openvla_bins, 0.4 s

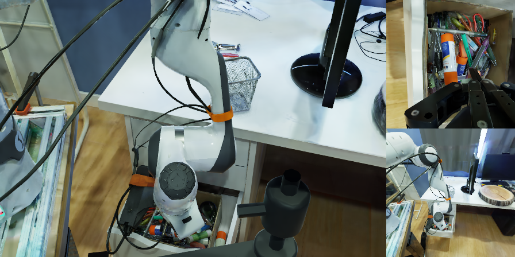R -60 221 1121, -9 37 93, 24 -89 38, 0. Camera 708, 0 -73 -68

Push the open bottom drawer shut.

131 191 101 135 150 120 0
